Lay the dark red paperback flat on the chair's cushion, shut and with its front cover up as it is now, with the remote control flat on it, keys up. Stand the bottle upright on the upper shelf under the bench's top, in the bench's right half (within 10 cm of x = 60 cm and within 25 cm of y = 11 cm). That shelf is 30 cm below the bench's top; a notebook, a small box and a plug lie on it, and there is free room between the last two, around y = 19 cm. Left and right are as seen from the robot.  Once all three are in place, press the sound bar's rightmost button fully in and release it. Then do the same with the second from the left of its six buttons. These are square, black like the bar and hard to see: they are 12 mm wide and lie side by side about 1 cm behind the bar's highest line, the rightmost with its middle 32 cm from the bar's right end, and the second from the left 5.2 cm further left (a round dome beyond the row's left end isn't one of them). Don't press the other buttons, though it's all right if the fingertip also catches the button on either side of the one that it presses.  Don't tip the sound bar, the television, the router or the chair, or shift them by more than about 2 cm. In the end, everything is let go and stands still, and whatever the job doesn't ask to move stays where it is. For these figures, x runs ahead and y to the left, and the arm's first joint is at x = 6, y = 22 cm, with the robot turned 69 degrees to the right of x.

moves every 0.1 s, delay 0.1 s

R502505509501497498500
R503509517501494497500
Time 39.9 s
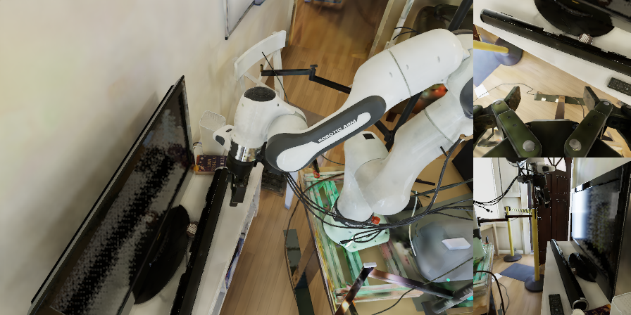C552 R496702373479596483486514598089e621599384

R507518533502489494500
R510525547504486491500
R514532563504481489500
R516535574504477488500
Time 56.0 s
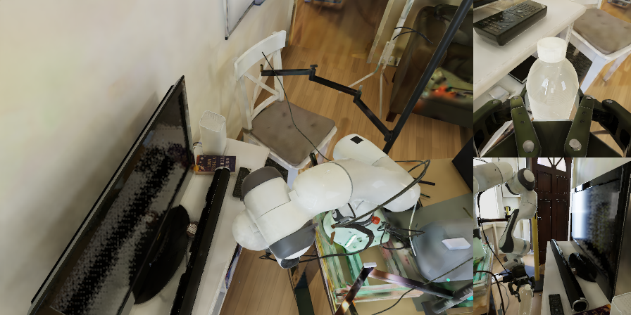C552 R530818417480554582595489530062e524671338

R466591481494480505490e513587486
R456582484496476507490e520584485
R439561489501469511490
R426545492505464513490
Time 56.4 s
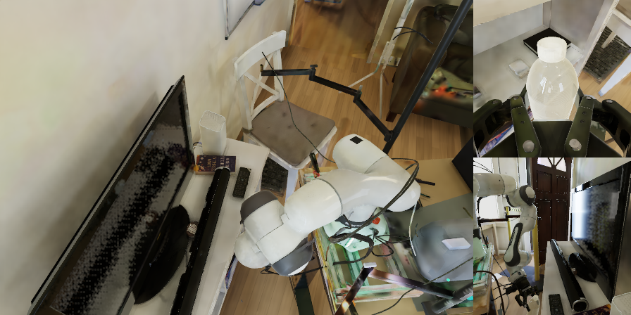C552 R518837412461556573586494551062e526688335

R421529499507465514490
R420520504508468515490e522557500
R432520512507477512490e508548518
R446523519504486509490
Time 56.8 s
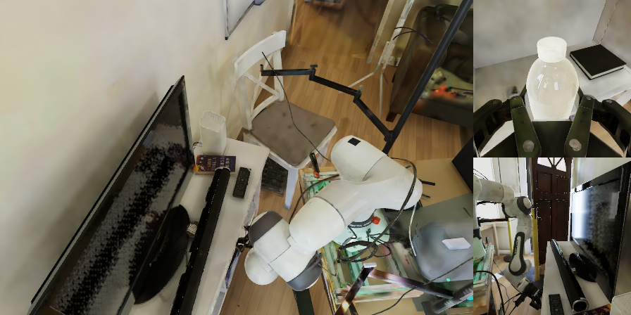C552 R494842410431543558563498577062e531702333

R462526525502494506490
R472526529501499503490e473518566
R481523529
R486520525501504499490
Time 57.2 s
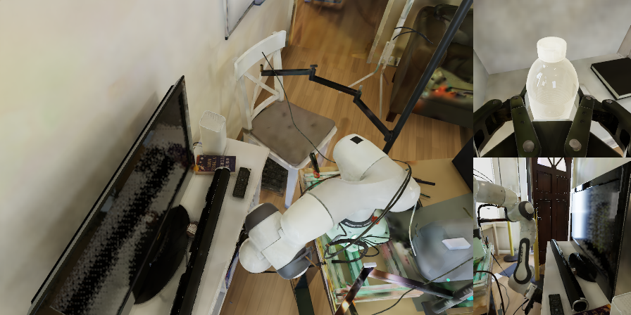C552 R483847415424539552557501582062e527708344

R493515517501503499490
R498511508
R503509503
R505508501
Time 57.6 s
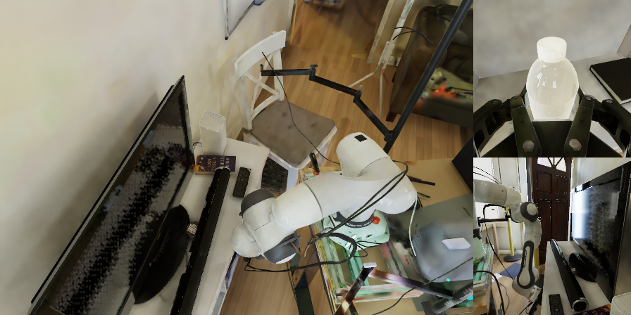C552 R480849419425539554559501581062e524709353

R505507503
R504507505
R504506506
R503504505
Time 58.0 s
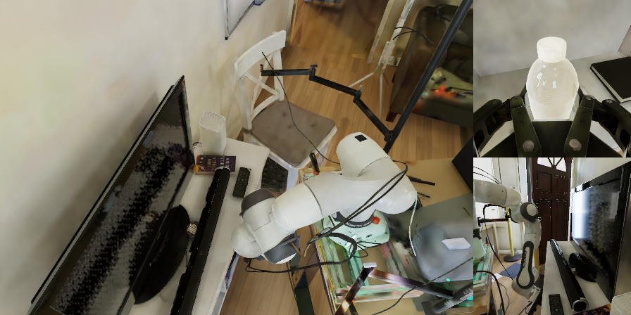C552 R480850419425539554558500581062e524709353

R502503504
R502502502
R502502501
R503502501
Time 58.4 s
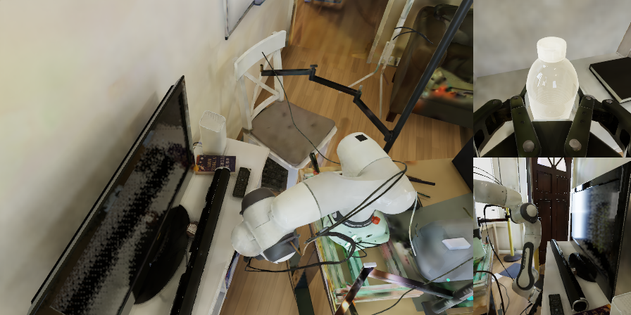C552 R480851419426539554559500581062e524710354

R503502500
R503502500
R503502500
R504502501
R503502501
R503502500
R504502501
R504502501
R503502501
R503502501
R503502501
R503502501
R503502501
R503502501500501499528
R503502501500501499528
R503502501500500499528
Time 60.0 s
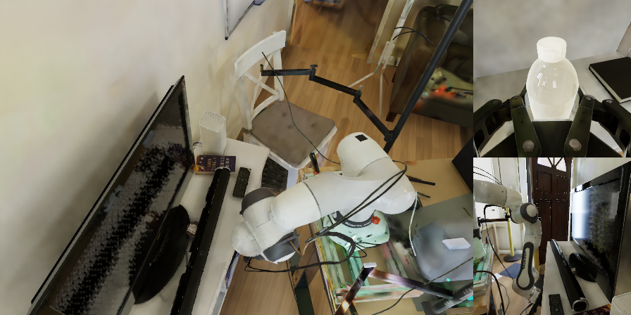C552 R481851419426539555560500580070e524710354

R501500502500500500520
R499498503501500500511
R499498502
R498498502
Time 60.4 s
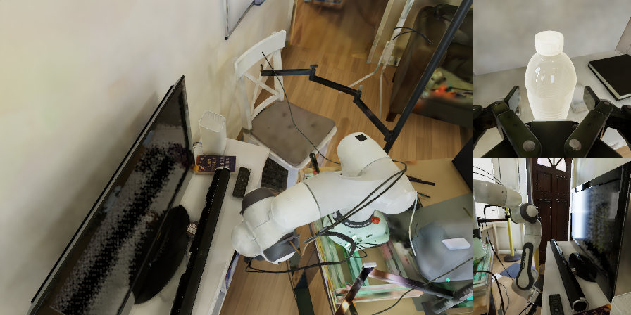C552 R481852419426540555560500580090e524710354

R498498502
R499498502
R499498501
hold
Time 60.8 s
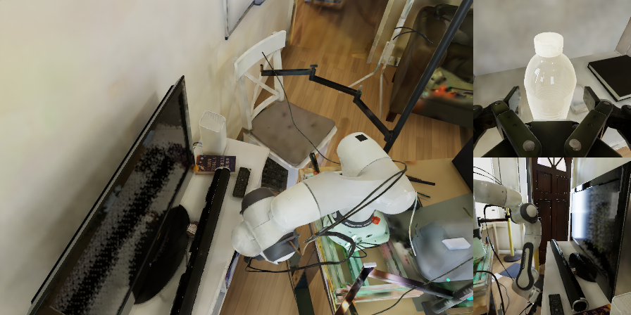C552 R481851420426539555560499580090e524710354

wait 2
R508498494
R516497488
R530494476499499500500
R539489464499497501500
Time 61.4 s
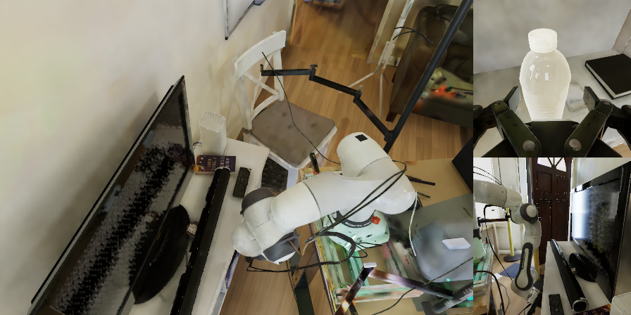C552 R486853419428541556561498579090e525711353

R540481456499501503500
R535474453497506506500
R525469455494517509500e499469472
R517466459492527512500e492461481
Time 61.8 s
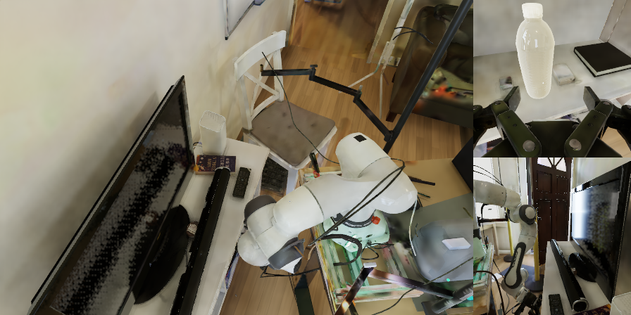C552 R504853410433542561566496575090e526709348

R516460464491536515500
R519458467490542517500
R528453473490545520500
R534449479492546523500
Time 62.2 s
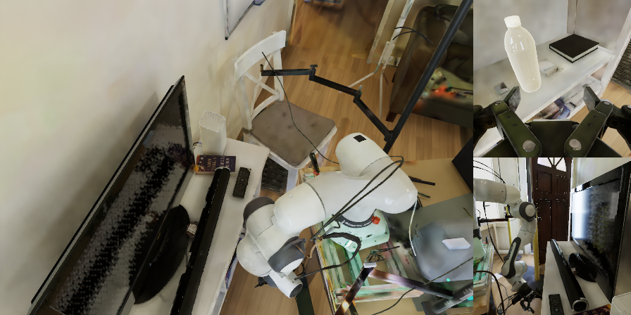C552 R515847401457539581590510542090e524702346

R536442485495544528500e482452511
R537436489498543531500e484451510
R533430491502540535500
R530426492506538537500
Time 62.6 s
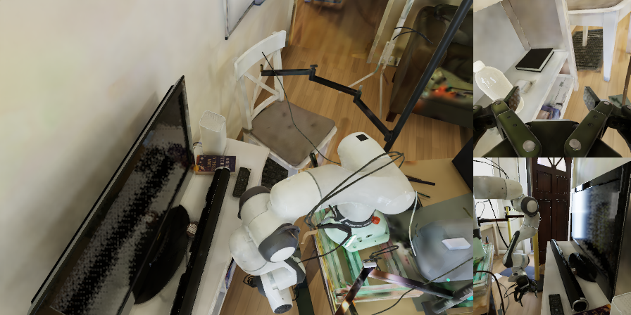C552 R532832398494533594592538493090e520692349

R526424494509536538500
R524423496511535538500
R520423498514534539500
R518423500516534539500
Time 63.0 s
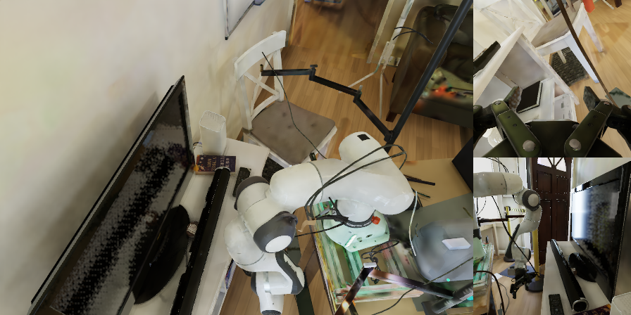C552 R543816398521524595566568469090e517682353

R515425501519533538500
R514426502521532538500e497441518
R512430502524532537500e499444518
R511432504526532536500
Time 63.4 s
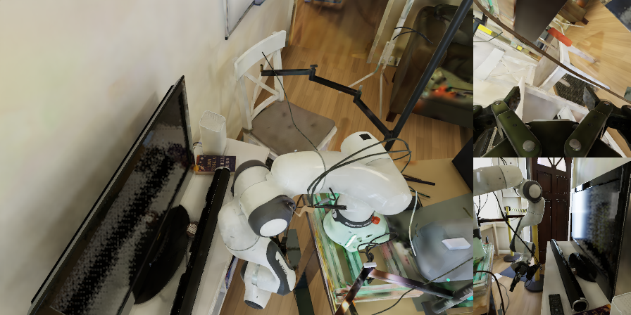C552 R551800398548516586527591468090e515671358

R508437506528532534500
R506441507529532532500
R503448509531533529500
R501453510532534528500
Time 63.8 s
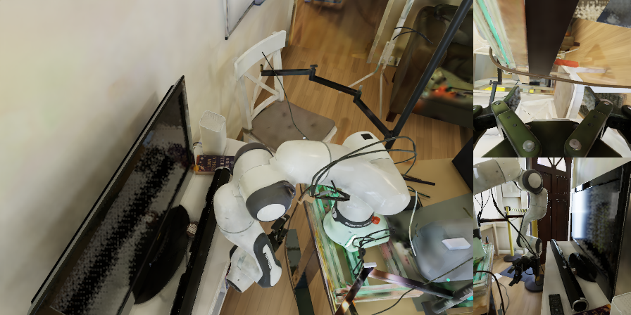C552 R554789399569512571496599488090e515663364

R499459511532535526500
R497463512533536524500
R493468512533536522500
R490472512534537520500
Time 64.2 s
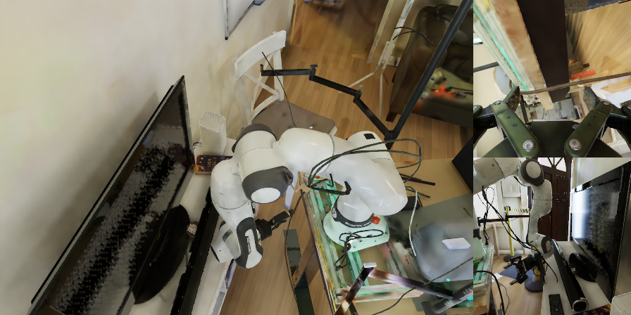C552 R556783403589512544476594523090e516657374

R487477512534538518500
R485480512534538517500
R482484513534539515500
R480486514534540513500
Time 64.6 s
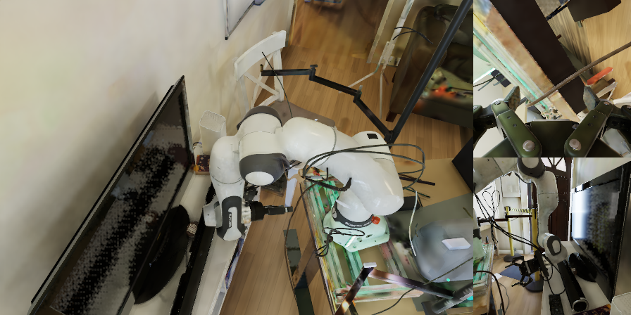C552 R555781408598519510479577560090e517653384

R477490515534540512500
R475492517534541511500
R473494518533541509500
R470495520532542508500
